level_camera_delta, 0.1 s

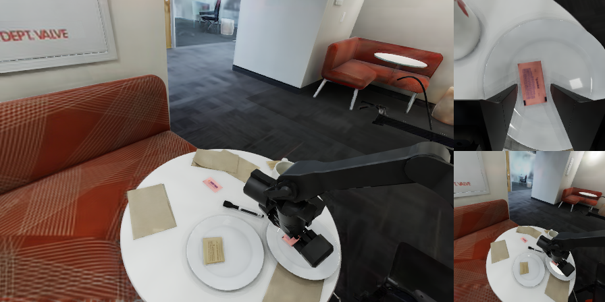R 229 498 328, 35 91 23, 54 0 -84, 45. Camera 522, 7 60 80, 99 -11 0

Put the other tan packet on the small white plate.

R500490500500500500502
